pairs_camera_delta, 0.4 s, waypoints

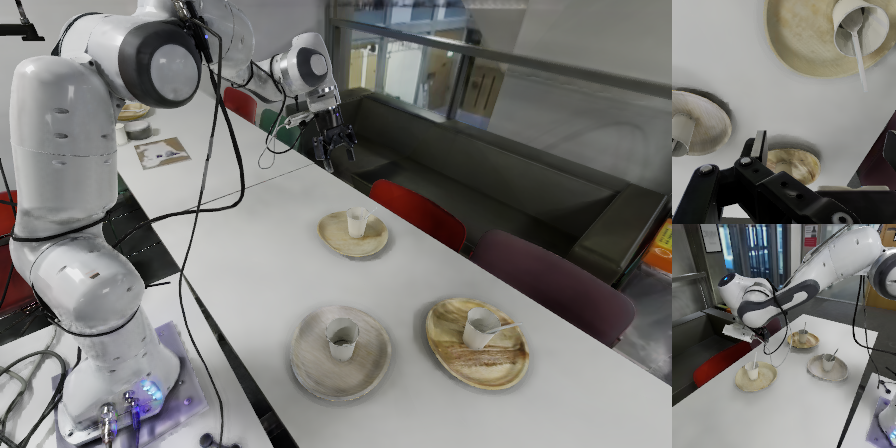R 17 -164 950, 26 89 37, 68 -44 58, 88. Camera 765, 3 -78 -63

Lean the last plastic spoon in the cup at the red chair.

done
